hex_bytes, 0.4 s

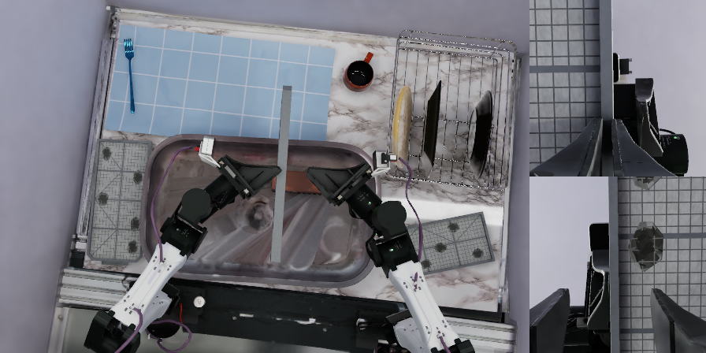R 106 1177 176, -66 2 75, 0 100 -2, 46. L 14 1180 182, 75 1 66, 1 -100 1, 7. Camera 1505, 0 99 14, 100 0 0

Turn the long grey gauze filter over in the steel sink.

72E7BF89E8037FC7FF78380080080080580B7F2FFF
